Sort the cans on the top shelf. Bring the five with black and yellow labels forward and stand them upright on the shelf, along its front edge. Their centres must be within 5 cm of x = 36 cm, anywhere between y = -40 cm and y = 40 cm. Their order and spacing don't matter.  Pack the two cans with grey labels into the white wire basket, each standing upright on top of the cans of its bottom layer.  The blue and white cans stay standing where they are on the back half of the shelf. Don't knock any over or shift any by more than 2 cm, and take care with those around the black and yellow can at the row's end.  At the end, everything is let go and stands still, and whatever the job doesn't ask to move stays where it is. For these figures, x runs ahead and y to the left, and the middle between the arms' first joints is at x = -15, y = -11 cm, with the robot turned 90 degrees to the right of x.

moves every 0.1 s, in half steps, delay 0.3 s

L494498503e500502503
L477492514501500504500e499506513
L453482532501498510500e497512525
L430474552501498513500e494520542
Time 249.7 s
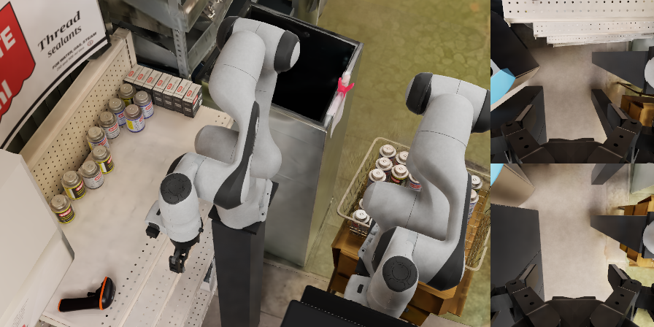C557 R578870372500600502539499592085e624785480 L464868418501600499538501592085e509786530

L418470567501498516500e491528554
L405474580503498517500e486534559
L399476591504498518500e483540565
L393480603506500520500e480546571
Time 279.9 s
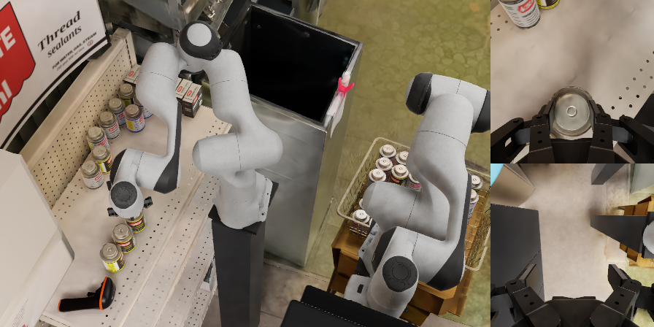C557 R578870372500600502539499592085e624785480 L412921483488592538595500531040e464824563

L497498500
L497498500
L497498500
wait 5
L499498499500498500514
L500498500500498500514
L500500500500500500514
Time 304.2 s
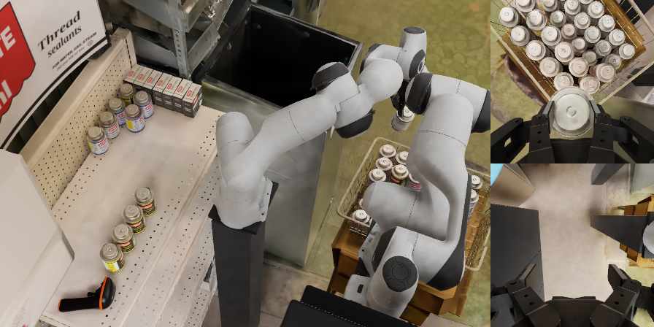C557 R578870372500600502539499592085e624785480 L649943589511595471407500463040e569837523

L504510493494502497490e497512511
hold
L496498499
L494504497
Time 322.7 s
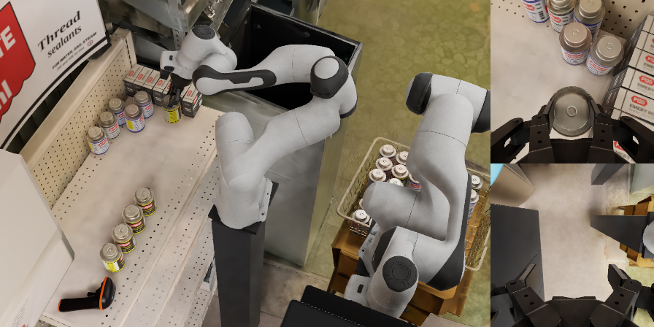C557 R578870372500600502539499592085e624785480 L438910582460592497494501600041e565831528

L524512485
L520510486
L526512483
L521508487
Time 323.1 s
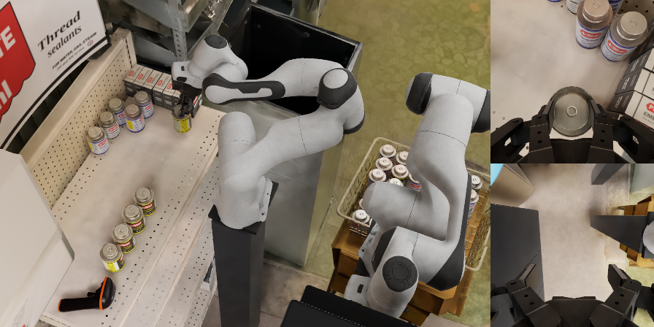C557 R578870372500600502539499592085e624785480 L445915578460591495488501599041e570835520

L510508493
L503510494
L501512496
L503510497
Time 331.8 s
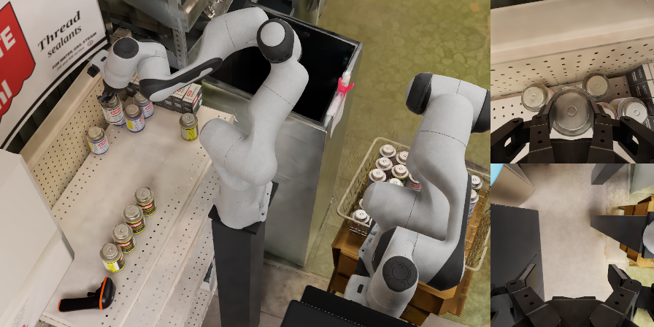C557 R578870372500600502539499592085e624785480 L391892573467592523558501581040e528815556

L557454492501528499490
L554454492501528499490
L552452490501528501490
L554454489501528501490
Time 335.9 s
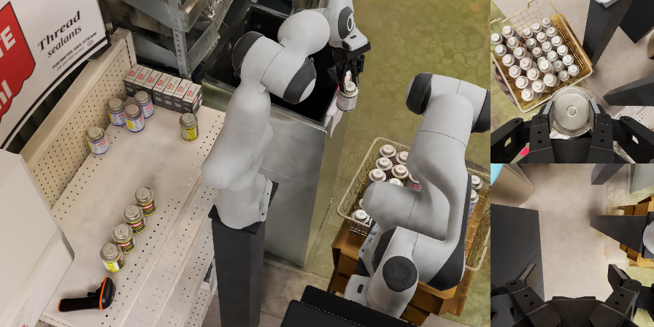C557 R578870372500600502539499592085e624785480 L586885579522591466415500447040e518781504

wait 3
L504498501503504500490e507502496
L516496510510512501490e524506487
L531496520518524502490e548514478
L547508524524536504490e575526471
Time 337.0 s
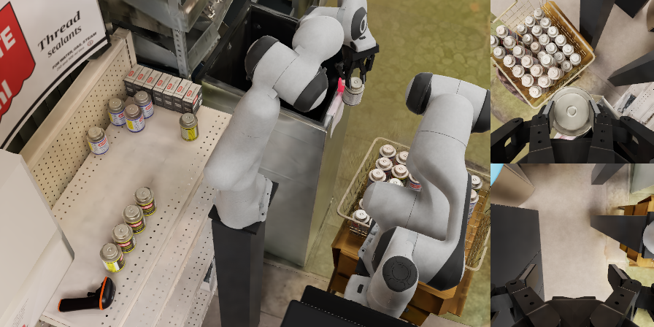C557 R578870372500600502539499592085e624785480 L595886583511597477404504471040e532787500

L545660503494558514490e604596537
L531678492486556511490e590600551
L514682480479550507490e570600560
L503670472475540503490e552590558
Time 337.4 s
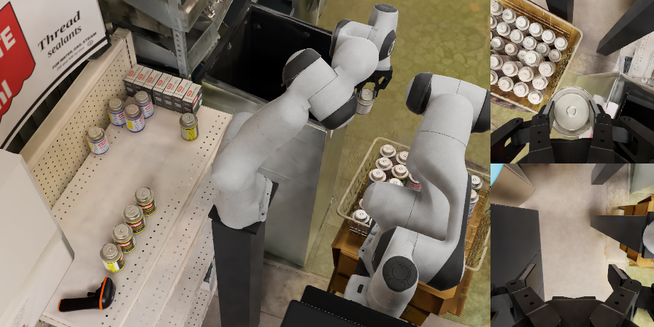C557 R578870372500600502539499592085e624785480 L606911584492598481401495514040e552802502

L496646467475532500490e535580555
L495608472479522498490e522560545
L497560480487512499490e508532526
L497518494494504497490e501510510
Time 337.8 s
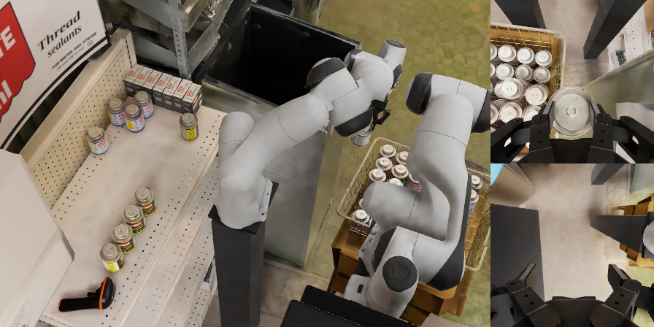C557 R578870372500600502539499592085e624785480 L607947578481593469411496545040e565819512

hold
L496498501
L494502497
L494502497
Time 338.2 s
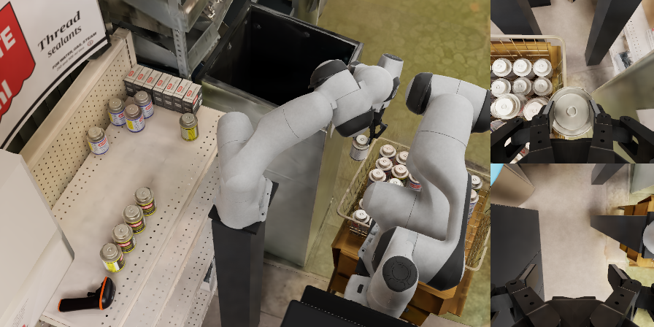C557 R578870372500600502539499592085e624785480 L607955576480592465413500550040e567826517

L496502499
hold
hold
hold
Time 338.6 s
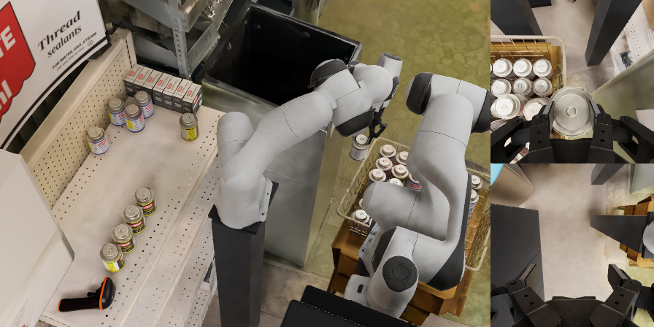C557 R578870372500600502539499592085e624785480 L606955575480591464413500550040e567826516

L507514476
L516530453497500500490
L520542438496500499490
L519542442496500499490
L516536451496498496490
L519534448494500497490
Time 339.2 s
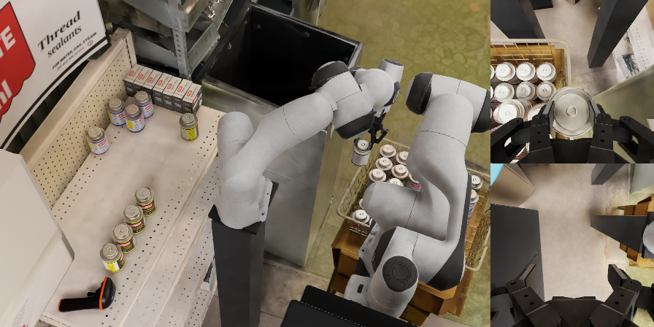C557 R578870372500600502539499592085e624785480 L609960567480591463414502550040e568826514

L519540445e517526469
L517544446496500499490e519534465
L520546449
L519544453496500499490
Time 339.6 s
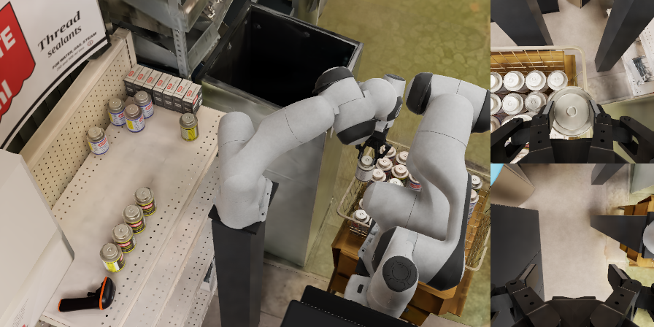C557 R578870372500600502539499592085e624785480 L612967556482590459413505550040e570830511

L520550475
L517558486497498497490
L510542499e513546493
L507534504e511544492
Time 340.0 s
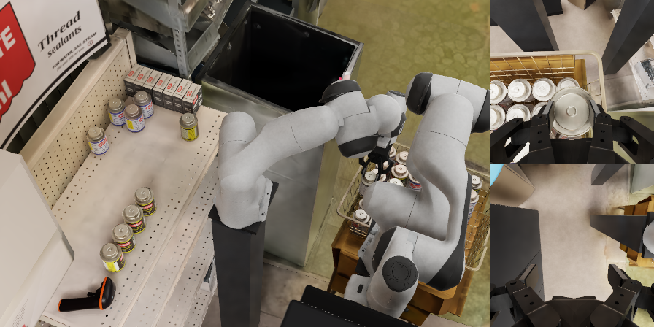C557 R578870372500600502539499592085e624785480 L616976546482589458414507550040e573837506

L508526506
L508534503
L503528506
L504520507
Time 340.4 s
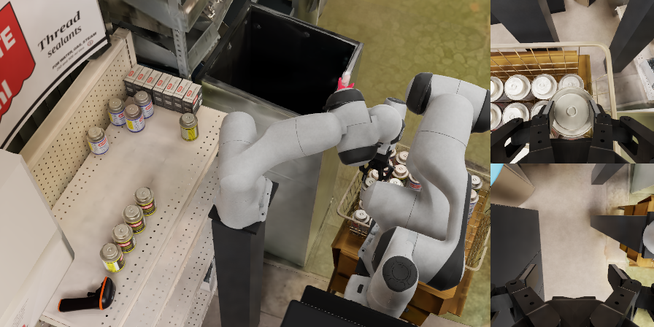C557 R578870372500600502539499592085e624785480 L618985546484589458414508550040e575845506

L508514503e504526493
L504518501e504530490
L501518501
L501510499
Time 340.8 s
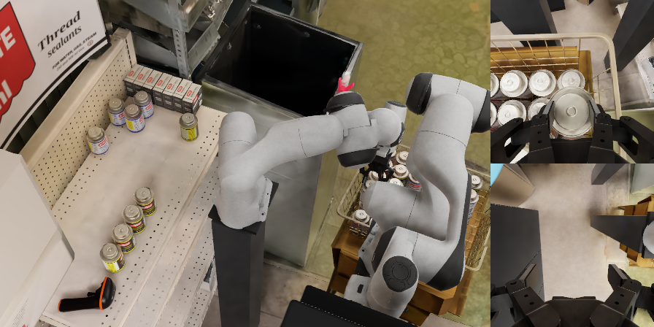C557 R578870372500600502539499592085e624785480 L618989548484589457413508549040e576850507

L503508503
L503514503
L501514501
L500508500e501516496
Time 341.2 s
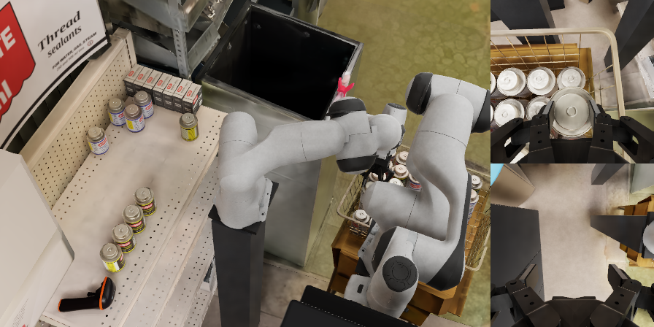C557 R578870372500600502539499592085e624785480 L619992548484589458414508550040e576854506

Le501508493
hold
hold
hold
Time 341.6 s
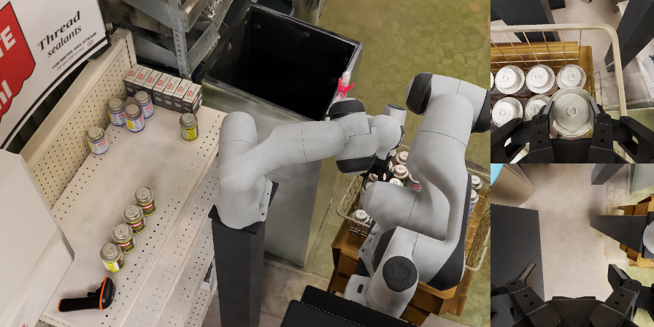C557 R578870372500600502539499592085e624785480 L619993548484589457413508549040e576855506

hold
hold
hold
hold
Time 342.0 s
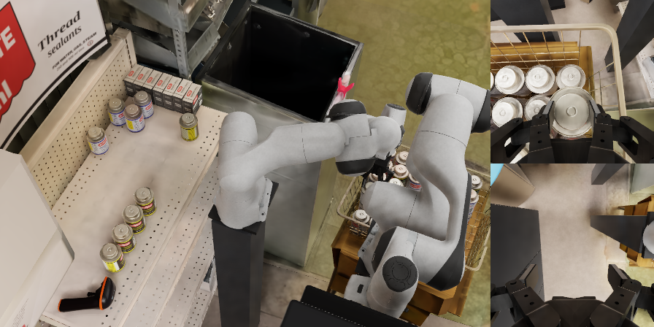C557 R578870372500600502539499592085e624785480 L618994548484589457413508549040e576856505

hold
L500500500500500500514
L500500500500500500513
L500500500500500500513
L500500500501500501506
L499480501
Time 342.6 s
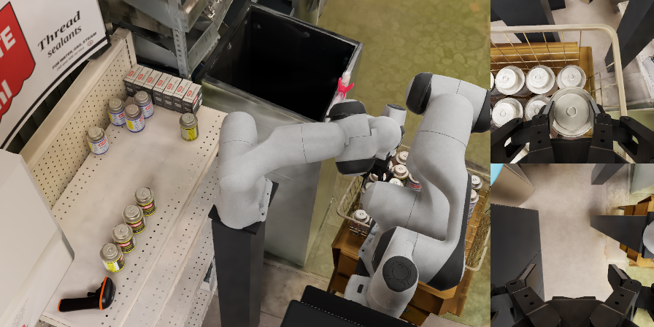C557 R578870372500600502539499592085e624785480 L619993548484589457413508549048e576856505

L499458504
L497426506
L493414507503500503500
L494410508507500504500
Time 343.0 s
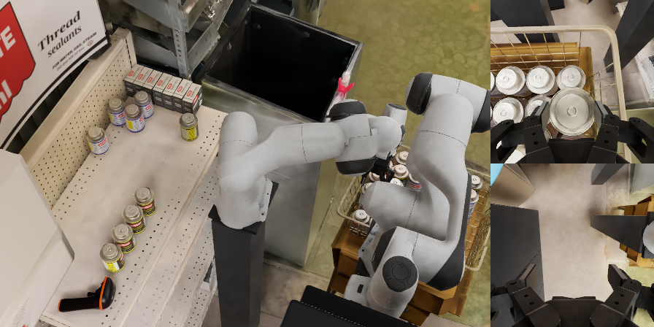C557 R578870372500600502539499592085e624785480 L619990549483589457413507549054e576852504

L496412510511500506500
L506436523510500504500
L514458537508500503500
L511488528
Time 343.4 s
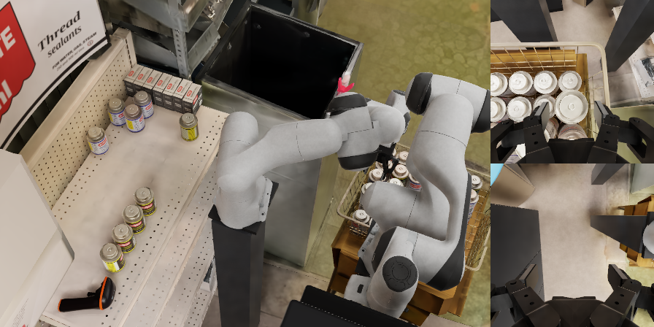C557 R578870372500600502539499592085e624785480 L619971551481590461413503550054e575842501

L504500510
L499504496
L500504497
hold
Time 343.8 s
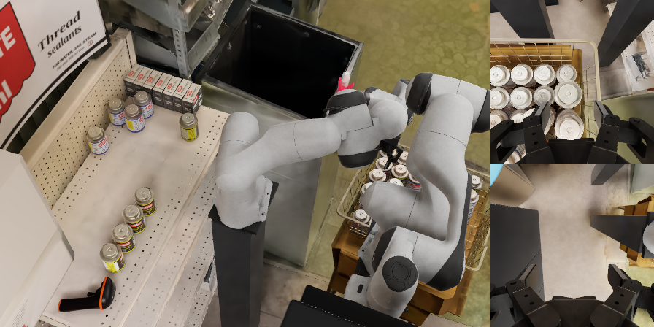C557 R578870372500600502539499592085e624785480 L621966556480591464413501550054e574838500

hold
hold
hold
hold
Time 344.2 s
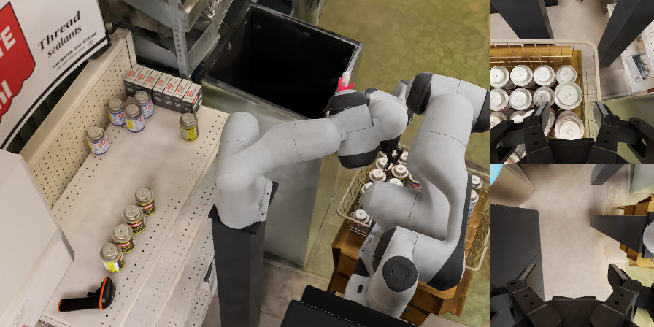C557 R578870372500600502539499592085e624785480 L620966555480591465413500550054e574839500

hold
hold
hold
hold
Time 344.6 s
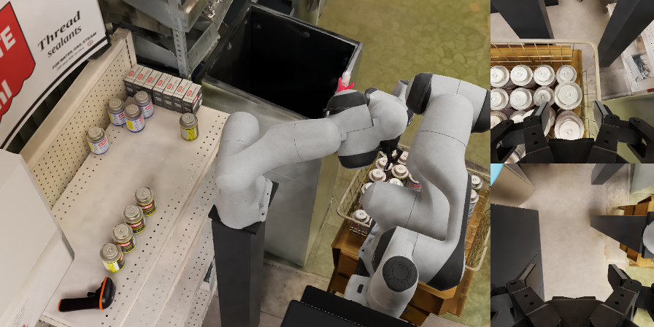C557 R578870372500600502539499592085e624785480 L621966555480591465413500550054e574839500

hold
hold
hold
hold
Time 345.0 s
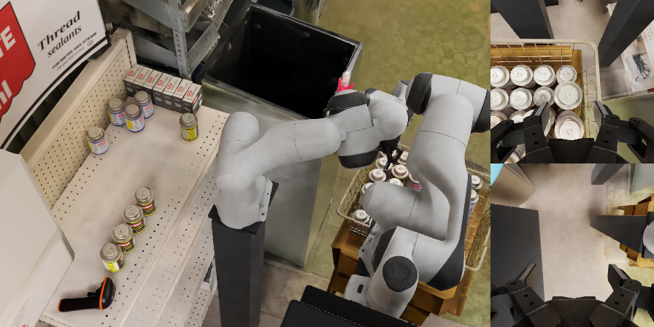C557 R578870372500600502539499592085e624785480 L621966555480591465413500550054e574839500

hold
hold
hold
hold
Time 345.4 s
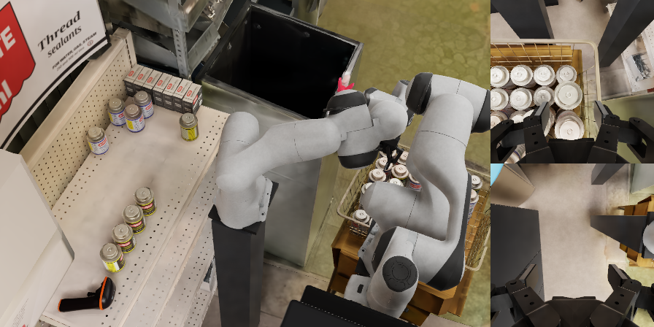C557 R578870372500600502539499592085e624785480 L621966555480591465413500550054e574839500

done
